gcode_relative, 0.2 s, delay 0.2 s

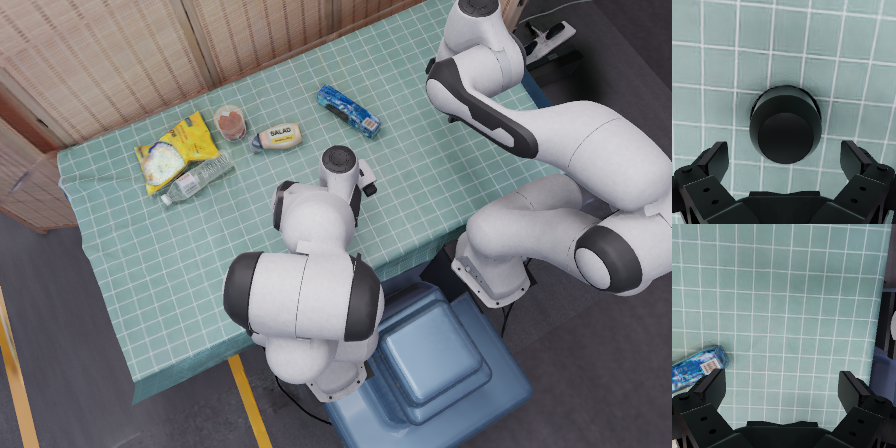R 322 -256 309, -2 0 -100, -100 2 2, 85. L 266 49 102, 0 0 -100, -100 -4 0, 85. Camera -103 253 1368, 26 -14 -96, -47 -88 0

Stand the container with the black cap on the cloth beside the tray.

T2 G91 G1 X-0.9 Y-0.2 Z-23.5
